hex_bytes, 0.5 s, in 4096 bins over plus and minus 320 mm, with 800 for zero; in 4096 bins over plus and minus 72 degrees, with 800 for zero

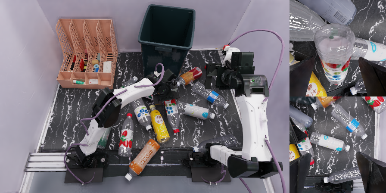R 311 631 447, -1 71 71, 100 1 1, 88. L 131 859 487, 34 88 33, 92 -38 7, 89. Camera 947, 0 86 51, 100 0 0

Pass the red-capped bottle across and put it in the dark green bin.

81B7FD7FD7CC84084935D8008008067FB803800000
